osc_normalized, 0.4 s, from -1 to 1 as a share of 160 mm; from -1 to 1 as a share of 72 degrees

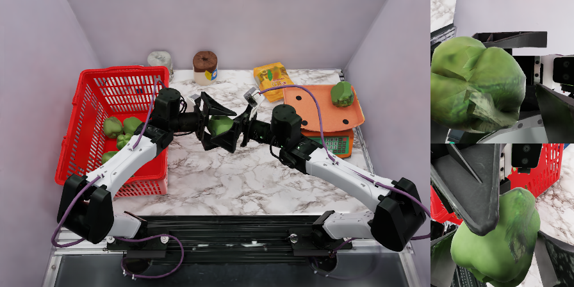R 266 25 282, 42 90 -13, 80 -43 -41, 88. L 265 7 301, 21 -95 -23, 39 -14 91, 97. Camera -159 45 959, 49 0 -87, 0 -100 0

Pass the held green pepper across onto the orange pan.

[0.003, -0.004, -0.001, 0.002, 0.000, -0.002, 0.07, -0.031, 0.046, -0.005, 0.010, 0.000, -0.013, -0.87]
